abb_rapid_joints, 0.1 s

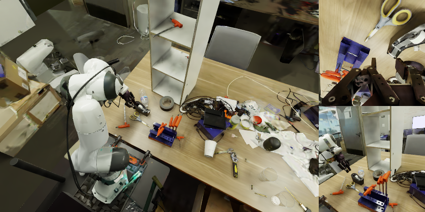R joints 32 25 0 -123 -38 126 120, 468 173 175, 4 -53 -84, 87 43 -23, 37. Camera -58 -324 1236, 48 26 -83, 49 -87 1
MoveAbsJ [31.7,25.5,-0.1,-122.9,-37.5,126.3,119.8], vmax, fine, tool0;
g_MoveTo 36.6;

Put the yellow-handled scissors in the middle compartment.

MoveAbsJ [36.2,36.6,-3.3,-116.0,-34.2,124.6,144.9], vmax, fine, tool0;
g_MoveTo 36.2;
